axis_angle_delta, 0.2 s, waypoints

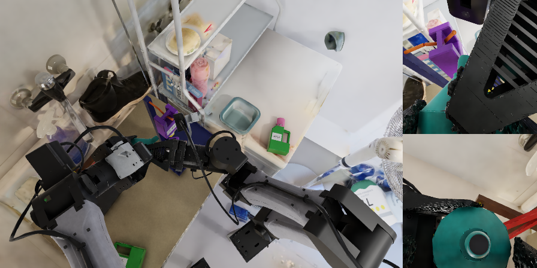R 307 17 419, 68 73 9, 34 -20 -92, 80. L 316 28 417, 26 -81 -52, -93 -6 -36, 61. Camera 71 30 987, 32 -23 -92, -58 -81 0

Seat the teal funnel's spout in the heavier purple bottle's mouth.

right position: -1.5 -0.2 -0.8; rotation: -0.23 0.35 0.91 4.0; gripper: 8.1
left position: -0.7 -0.3 0.2; rotation: -0.59 0.75 -0.31 2.9; gripper: 2.1
